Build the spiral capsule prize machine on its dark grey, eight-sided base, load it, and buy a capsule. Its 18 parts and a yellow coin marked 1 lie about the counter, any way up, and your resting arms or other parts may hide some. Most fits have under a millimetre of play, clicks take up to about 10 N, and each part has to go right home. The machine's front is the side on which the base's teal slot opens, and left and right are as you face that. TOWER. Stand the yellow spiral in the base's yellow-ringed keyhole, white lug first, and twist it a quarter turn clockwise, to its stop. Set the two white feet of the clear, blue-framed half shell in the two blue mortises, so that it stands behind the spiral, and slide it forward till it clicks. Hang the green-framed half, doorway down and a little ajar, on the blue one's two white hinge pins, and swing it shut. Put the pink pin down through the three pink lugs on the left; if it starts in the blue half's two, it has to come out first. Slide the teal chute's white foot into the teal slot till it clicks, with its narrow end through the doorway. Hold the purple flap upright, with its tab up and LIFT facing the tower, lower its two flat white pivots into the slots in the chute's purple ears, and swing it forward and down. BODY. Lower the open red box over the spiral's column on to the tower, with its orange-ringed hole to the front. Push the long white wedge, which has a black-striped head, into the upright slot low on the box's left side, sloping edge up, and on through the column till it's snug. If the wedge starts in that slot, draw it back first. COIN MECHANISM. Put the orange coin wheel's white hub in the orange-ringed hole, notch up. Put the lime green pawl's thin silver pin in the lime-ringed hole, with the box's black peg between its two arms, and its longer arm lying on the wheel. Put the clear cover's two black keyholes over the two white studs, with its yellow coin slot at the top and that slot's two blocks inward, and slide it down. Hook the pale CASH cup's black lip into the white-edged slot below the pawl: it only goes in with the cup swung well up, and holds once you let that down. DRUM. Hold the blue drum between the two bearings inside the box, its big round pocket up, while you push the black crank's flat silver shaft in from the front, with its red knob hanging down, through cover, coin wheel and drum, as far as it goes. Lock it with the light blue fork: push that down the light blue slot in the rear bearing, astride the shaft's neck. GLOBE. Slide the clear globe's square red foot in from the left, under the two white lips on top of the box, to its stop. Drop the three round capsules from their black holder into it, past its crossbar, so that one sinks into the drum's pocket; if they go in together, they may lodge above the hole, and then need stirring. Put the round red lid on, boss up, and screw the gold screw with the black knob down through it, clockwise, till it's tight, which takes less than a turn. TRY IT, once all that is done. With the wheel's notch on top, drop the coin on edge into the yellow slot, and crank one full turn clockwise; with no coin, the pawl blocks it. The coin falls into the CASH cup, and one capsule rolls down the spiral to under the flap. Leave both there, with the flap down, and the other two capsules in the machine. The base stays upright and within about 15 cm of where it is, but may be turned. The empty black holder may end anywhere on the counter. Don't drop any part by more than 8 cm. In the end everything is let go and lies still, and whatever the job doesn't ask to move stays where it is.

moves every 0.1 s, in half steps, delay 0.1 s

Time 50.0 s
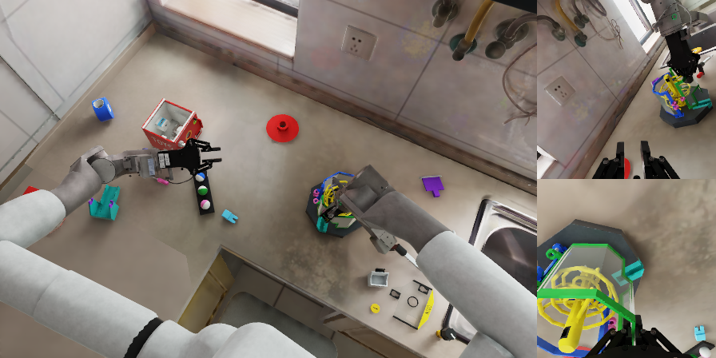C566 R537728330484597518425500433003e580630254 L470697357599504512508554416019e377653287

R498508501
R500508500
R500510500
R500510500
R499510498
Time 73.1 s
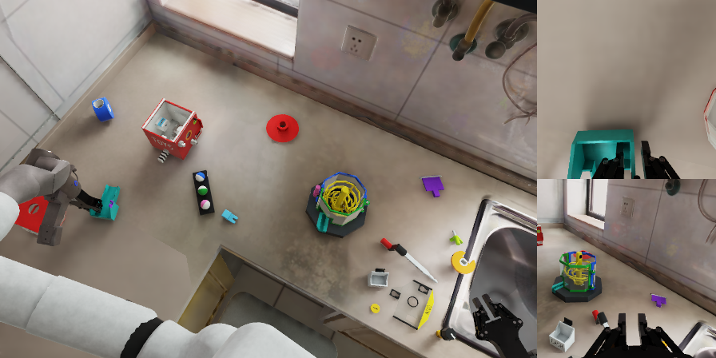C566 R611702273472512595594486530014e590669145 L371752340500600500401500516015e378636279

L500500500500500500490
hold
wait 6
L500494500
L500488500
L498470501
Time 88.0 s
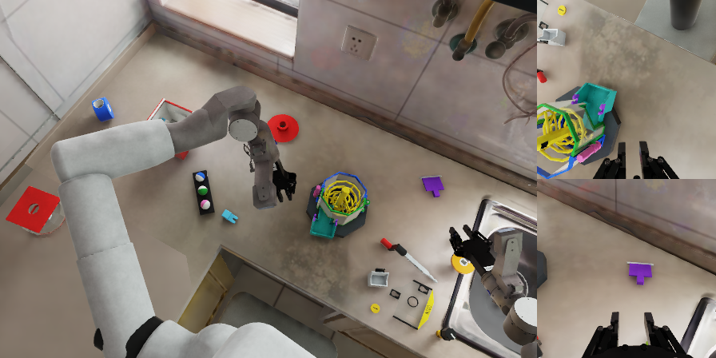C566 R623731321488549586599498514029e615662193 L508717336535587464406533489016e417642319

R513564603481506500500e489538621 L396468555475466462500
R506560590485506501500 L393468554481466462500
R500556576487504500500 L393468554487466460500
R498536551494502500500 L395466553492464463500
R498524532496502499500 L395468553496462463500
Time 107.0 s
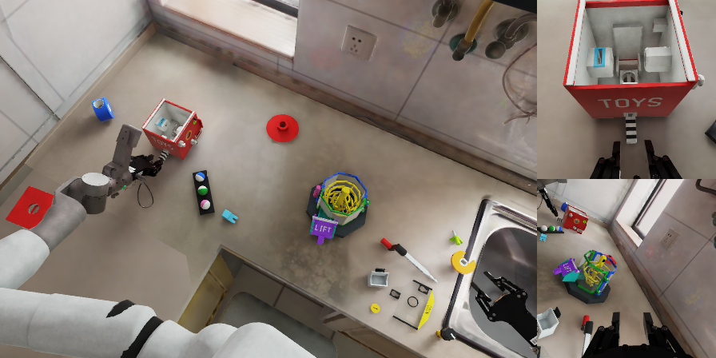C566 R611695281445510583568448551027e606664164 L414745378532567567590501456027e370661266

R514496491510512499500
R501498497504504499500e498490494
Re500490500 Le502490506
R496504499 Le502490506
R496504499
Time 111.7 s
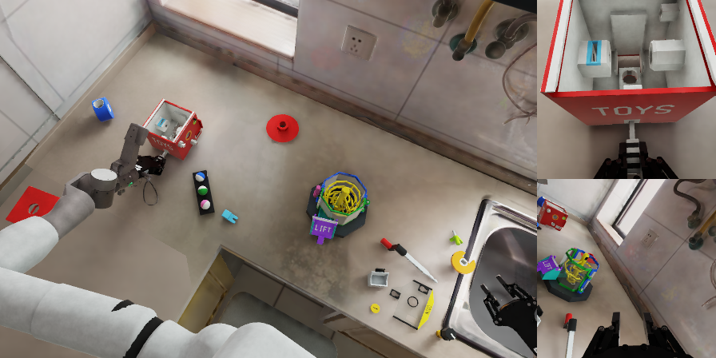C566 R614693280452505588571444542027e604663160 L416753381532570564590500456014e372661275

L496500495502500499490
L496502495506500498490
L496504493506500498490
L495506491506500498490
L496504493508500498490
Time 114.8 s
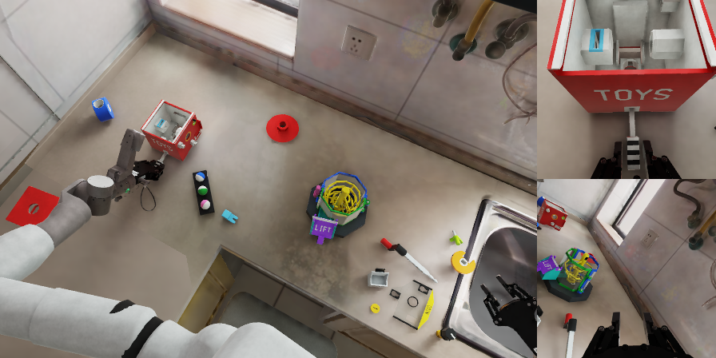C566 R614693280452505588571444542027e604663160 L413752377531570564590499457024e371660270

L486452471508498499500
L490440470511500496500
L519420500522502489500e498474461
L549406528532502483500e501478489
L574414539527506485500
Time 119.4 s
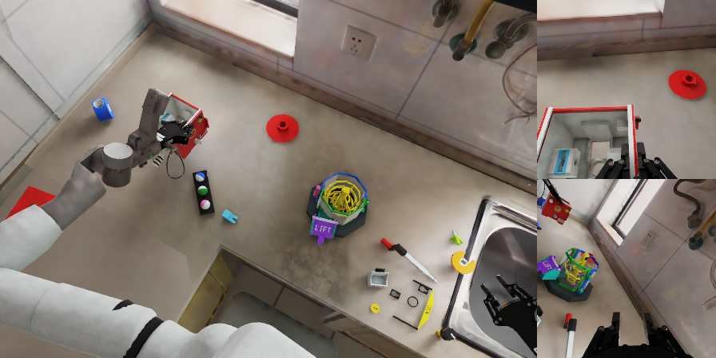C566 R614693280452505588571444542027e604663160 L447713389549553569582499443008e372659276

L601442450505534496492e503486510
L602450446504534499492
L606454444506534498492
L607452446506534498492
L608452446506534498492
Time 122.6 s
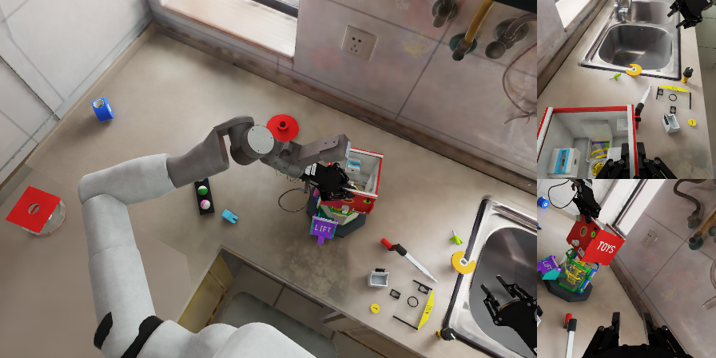C566 R614693280452505588571444542027e604663160 L548692328584550478475499403009e414674321

hold
L500504500
L500506500
L500508500
L500510500503500501492
L500512500
L499512498
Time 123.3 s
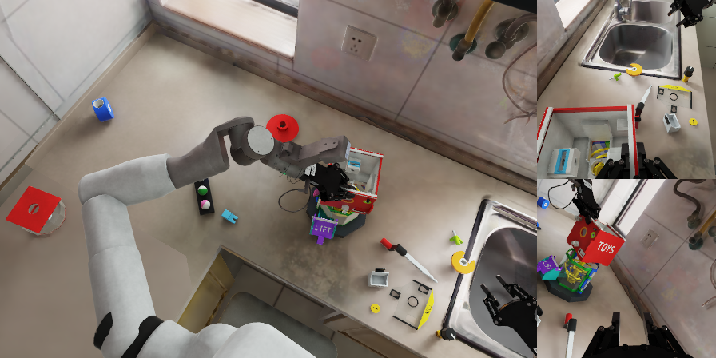C566 R614693280452505588571444542027e604663160 L548693328584550478475500403009e414674321

L500512500
L500512500
L498512501
L498512501
L498512501
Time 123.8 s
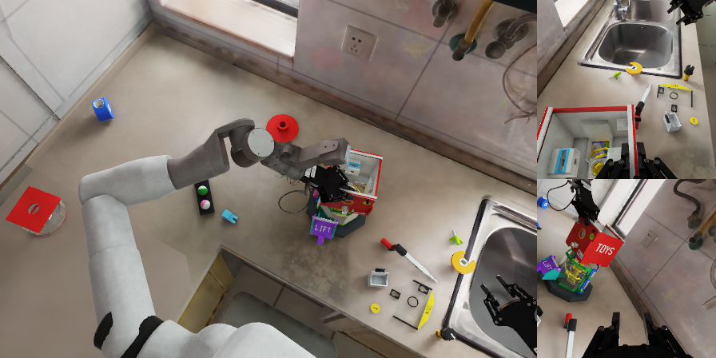C566 R614693280452505588571444542027e604663160 L548695328584550478474500403009e414674321

L500512500
L501514502
L500512500
L500512500
L500512500
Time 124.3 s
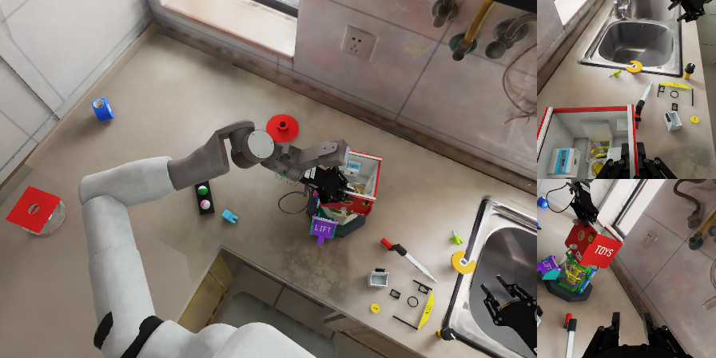C566 R614693280452505588571444542027e604663160 L548696328584550478474500403009e414675320

L500512500
L500512500
L500512500
L498512501
L498512501
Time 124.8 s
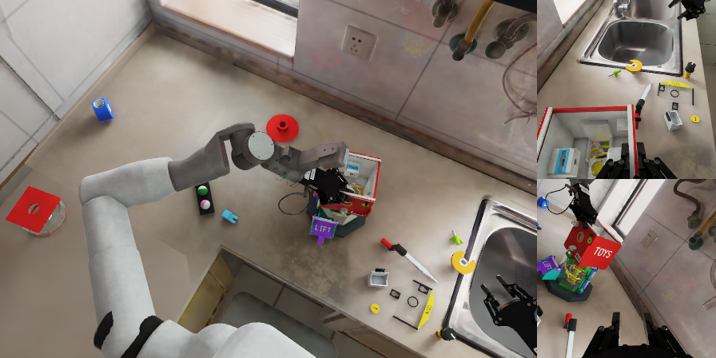C566 R614693280452505588571444542027e604663160 L548698328584550478474500403009e414675320

L499512503
L500512500
L500512500
L500512500
L498512501
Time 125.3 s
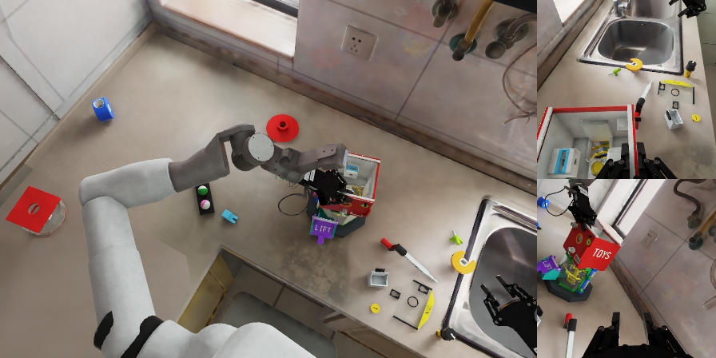C566 R614693280452505588571444542027e604663160 L548699328584550478474500403009e414676320

L498512501
L498512501
L498512501499500503492
L498512501
L498512501
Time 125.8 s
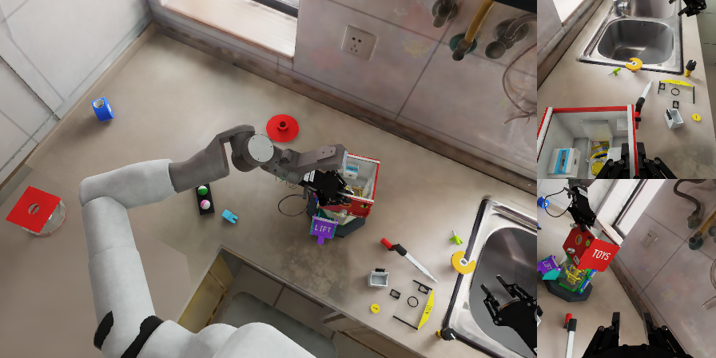C566 R614693280452505588571444542027e604663160 L548700328584550478474500403009e414676320

L498512501
L498512501
L498512501
L498510501
L496510501
L496510501
L498510501
L498506501
L498502501500500500492
L498502501500500500514
L498502501500500500512
L498502501500500500510
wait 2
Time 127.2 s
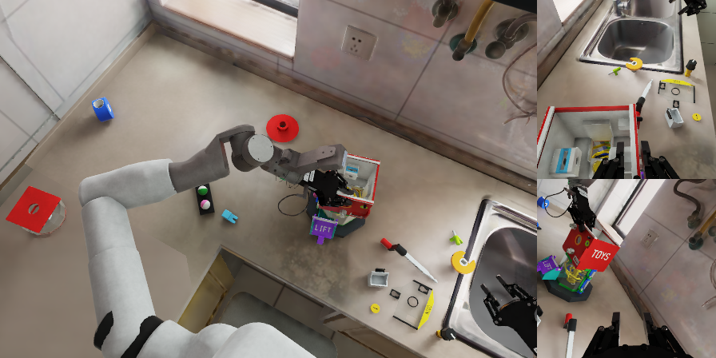C566 R614693280452505588571444542027e604663160 L547700328584550478474500403019e413676320

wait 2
L496496501
L490494503
L479484507
L469476508
L454462515503500501500
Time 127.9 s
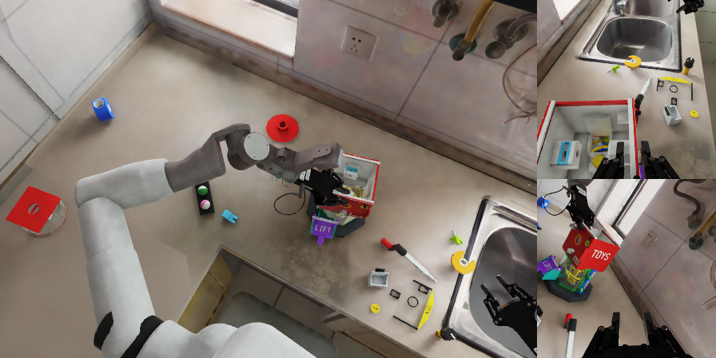C566 R614693280452505588571444542027e604663160 L544699329583550477474500403019e411675319

L445454518
L431448541506500513509
L421454560510502524509
L427492579512500530506e501474504
L432536581511498532500e508486506
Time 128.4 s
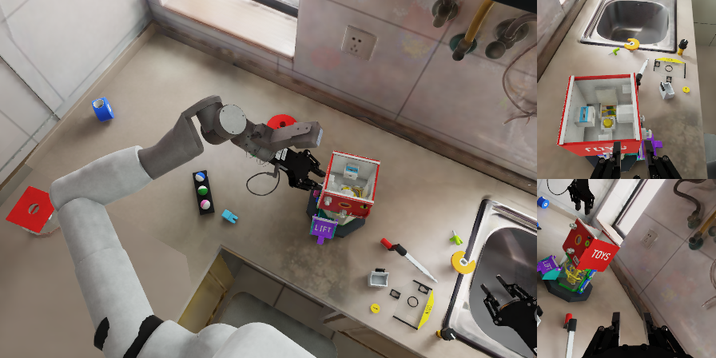C566 R614693280452505588571444542027e604663160 L525692340573565479472501404028e405668317

L448572561507498527500
L459588549506498523500
L481592525502498518500
L499584511500498513500
L508558499500500506500
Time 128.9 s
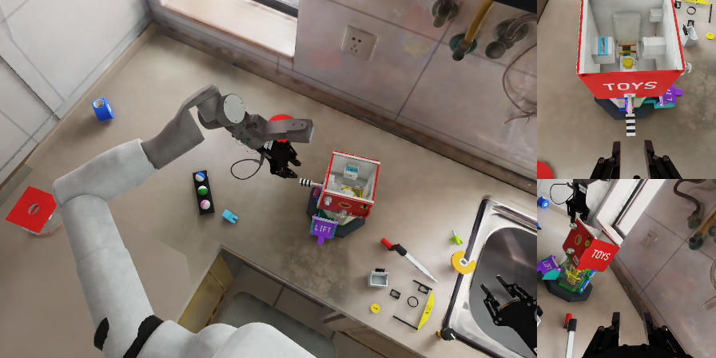C566 R614693280452505588571444542027e604663160 L517710350561578483473500404028e407667318

L510536499
L508516499
L504506501
hold
hold
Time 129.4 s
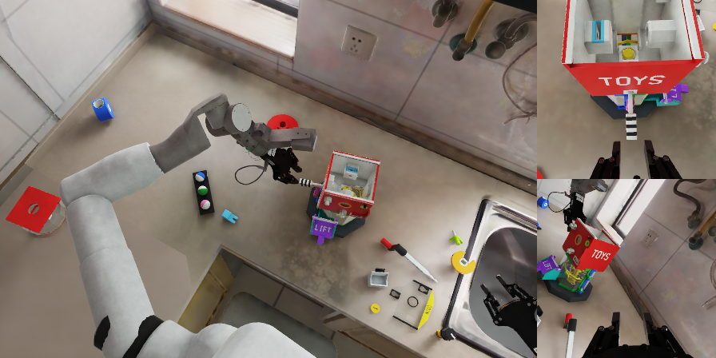C566 R614693280452505588571444542027e604663160 L518717350559579483473499404028e409670319

hold
L513514496
L523528493504500499500
L526534489
L523530488502502499500
L520528491
L518526492
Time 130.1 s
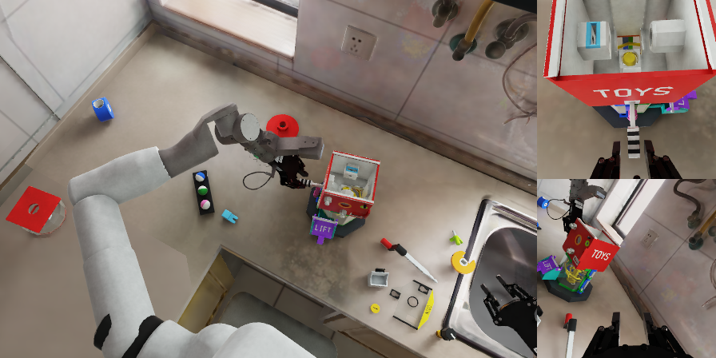C566 R614693280452505588571444542027e604663160 L524723349560579485473502404028e411672320

L511516494
L504506499
L501500502500498500472
L501500502500498500472
L502500499500500500483
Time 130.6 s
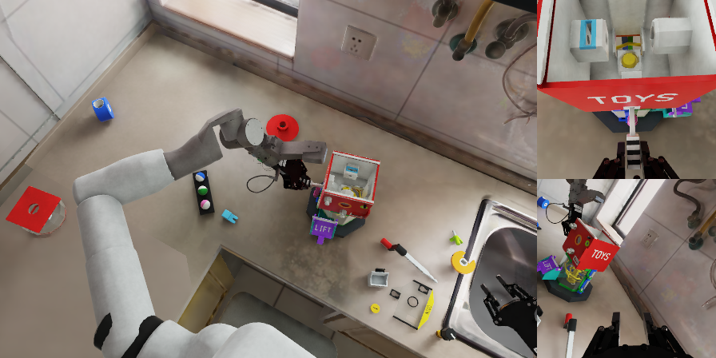C566 R614693280452505588571444542027e604663160 L525725348560579485473502404015e413673320

L501500497500500500487
L502500499500500500487
L502500499500500500487
L502500499
L500500500
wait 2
L501496497502500512490
L501492497504498524490
L505492496505500522490
L508496498502500514490
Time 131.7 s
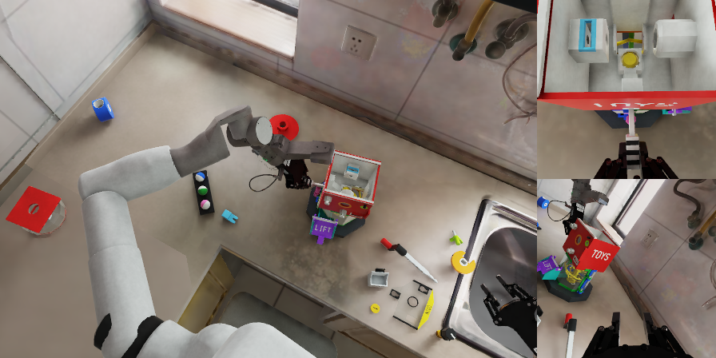C566 R614693280452505588571444542027e604663160 L525724348551585487474501403014e417671322

L510498497501500508490
L510500497
L511502496
L514502498
L516502497
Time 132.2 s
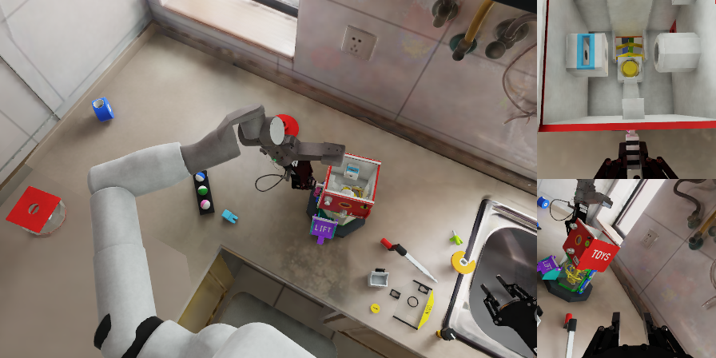C566 R614693280452505588571444542027e604663160 L528724347548587488474501403014e421669324

L513502496
L511502496
L511502496
L510502497
L510500497
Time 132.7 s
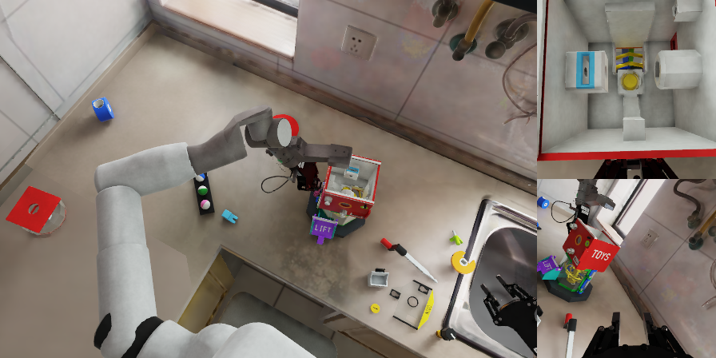C566 R614693280452505588571444542027e604663160 L531724346548587488474501404014e424670325

L509500495499502498490
L508498491
L508498491
L508498491
L506498494
L506498494
L506498492
L506498492
L506498494
L506498494
L503500497
L500500500500500500490
L500500500500500500514
L502500499500500500512
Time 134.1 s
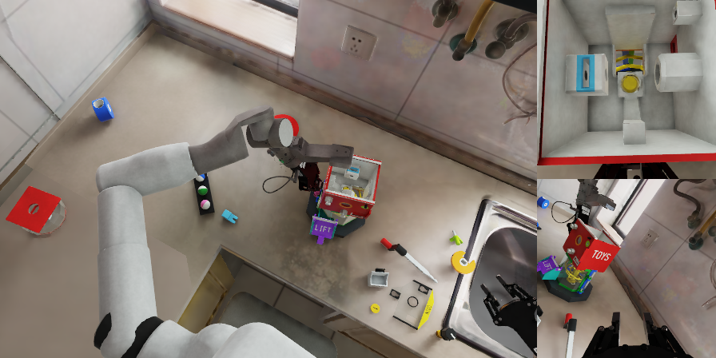C566 R614693280452505588571444542027e604663160 L532724346548587488474501403014e425670325

L502500499500500500510
hold
hold
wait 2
R502500506497504505500 L495494504
R506500511494508508500 L493490504
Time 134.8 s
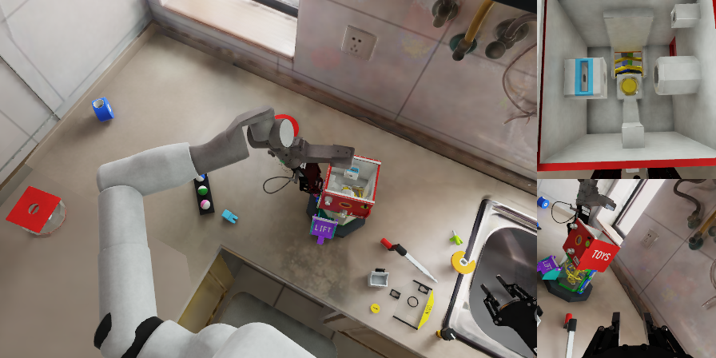C566 R614693280453505588572444542027e604663160 L532724346548587488474501404024e424669325

R516510524484518516540 L487476504
R529520537476526523540 L480466504
R530530541470530525531 L471450507501498497500
R533540542466532526512 L463440510501496496500
R529546537464532524500 L437436514494486483500
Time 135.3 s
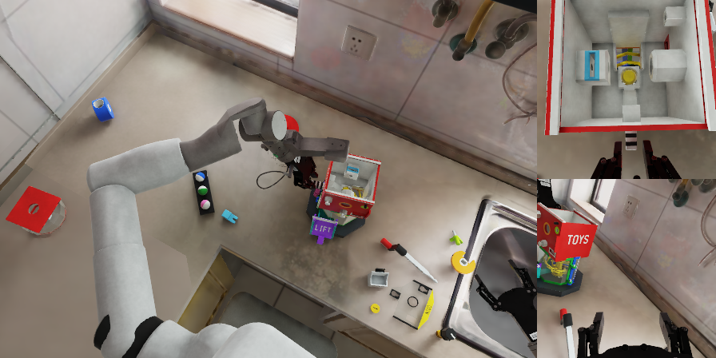C566 R622701289473520594590470532069e604663160 L527715347549586488475501403024e416667321

R526550534461530521500 L414438520490476470500
R521550527458528518500 L389464528488468464500
R518550523457526516500 L384482523488468462500
R514552517456524512500 L377500521485466461500
R512556511454522509500 L377504521485464461500
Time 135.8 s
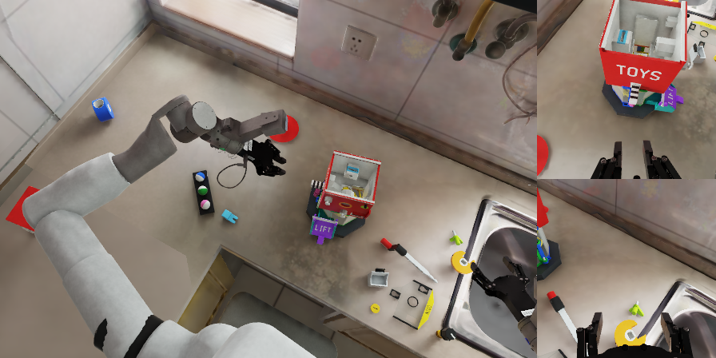C566 R628715294491551586599494514069e607663164 L506704352574567493496495400024e393667307

R506556506453520505500 L375512522486464463500
R506558504451518504500 L375514522484464465500
R502554506456512500500 L372518521482464464500
R501552510463508497500 L374514520484464463500
R499540511477504499500e514512550 L394512516486468469500e490448457
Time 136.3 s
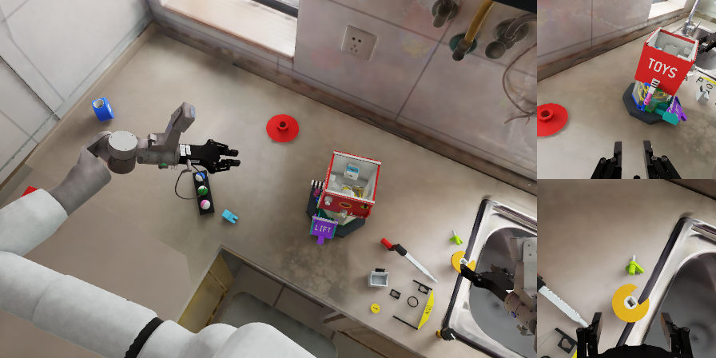C566 R630732294501583555600500498069e613662179 L474703358594531516523476406024e375654282

R499530509487502500500e506514532 L413510512487474473500e498460475
R499518503 L449510504490484482500
R499510498 L471510501492488490500
R501502497 L491502499496496495500
L497504497
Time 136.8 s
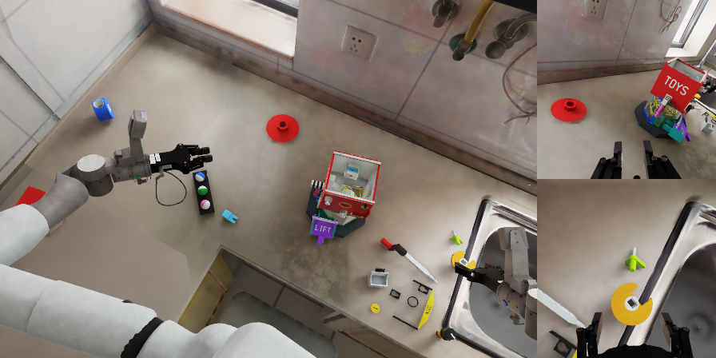C566 R630736296502586551600500497069e614663185 L462704360594517528532465412024e373648277

hold
hold
hold
R502518508
R505536515
R501542516
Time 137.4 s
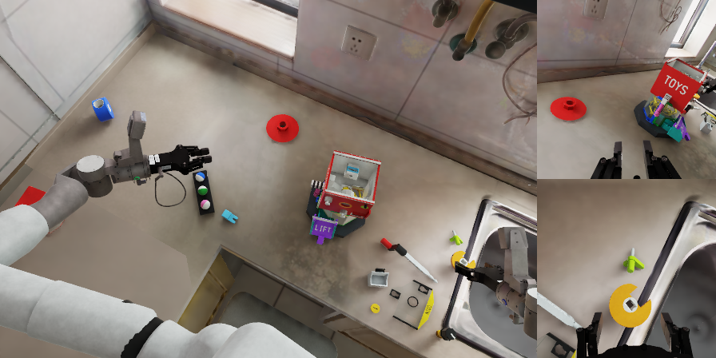C566 R630738297502586551600499497069e614663186 L462704360595517528532465412024e373648276

R501538515
R501532516
R501532516
R499518509
R499508503
